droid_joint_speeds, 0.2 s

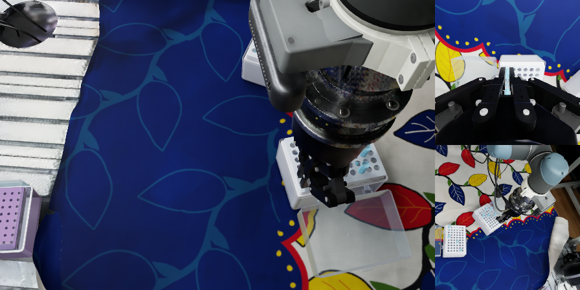R joints -10 -72 88 -105 -90 -25, 611 6 81, -1 0 -100, 28 -96 0, 9. Camera 706 218 564, 3 -45 -89, -100 -7 0

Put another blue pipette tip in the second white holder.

[0.00, -0.03, -0.11, 0.14, 0.00, 0.00, 1.00]
